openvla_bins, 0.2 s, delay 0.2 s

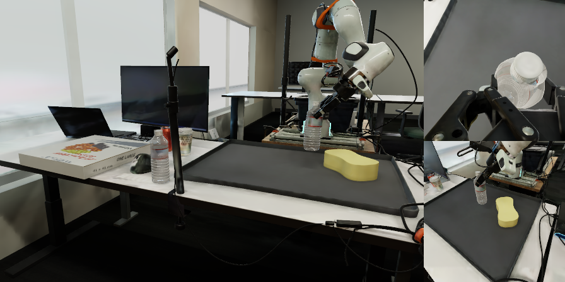R 409 -103 1189, -69 67 28, 18 -22 96, 57. Camera 409, 0 -97 -23

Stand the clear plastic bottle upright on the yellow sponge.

156 131 114 128 107 123 52
